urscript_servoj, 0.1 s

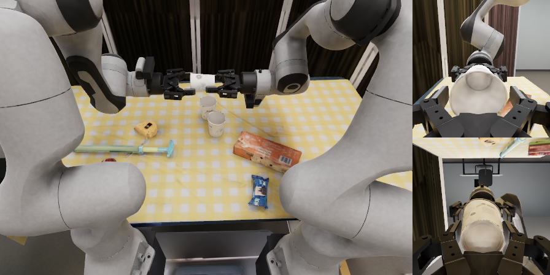R joints -19 27 22 -126 83 97 -15, 498 18 214, -5 100 0, -100 -5 1, 57. L joints 13 21 -4 -131 -84 88 107, 494 73 218, 6 -100 0, -100 -6 0, 85. Camera -196 -2 739, 65 3 -76, 4 -100 -1
servoj([-0.3288, 0.4636, 0.3816, -2.1934, 1.4501, 1.6948, -0.2532]) # right
rq_move(85) # right
servoj([0.2322, 0.3744, -0.0612, -2.2820, -1.4634, 1.5350, 1.8724]) # left
rq_move(0) # left

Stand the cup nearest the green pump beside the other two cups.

servoj([0.2204, 0.3704, -0.0721, -2.2847, -1.4817, 1.5503, 1.8674]) # left
